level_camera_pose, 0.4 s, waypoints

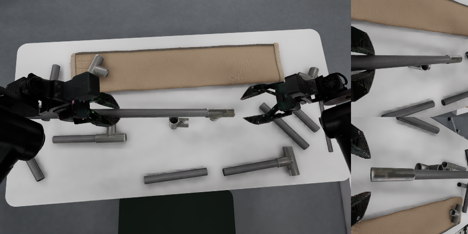R 242 742 198, -73 68 -5, -8 0 100, 60. L -155 668 162, 53 85 4, 11 -2 -99, 26. Camera 842, 3 97 22, 100 -3 0
R560686300427568495492500600060 L461667291553585504511498401026

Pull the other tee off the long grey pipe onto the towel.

R551693298428569494492500600060 L461667291553585504511498401000
